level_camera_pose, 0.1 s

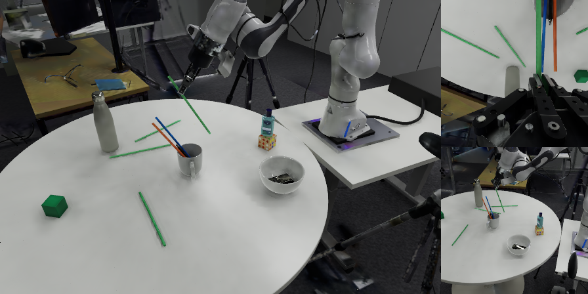R -128 466 1000, -50 87 7, -15 0 -99, 8. Camera 772, 0 57 82, 100 0 0
R468617500450587507485500401008

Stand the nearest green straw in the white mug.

R459611491439577516475500403007
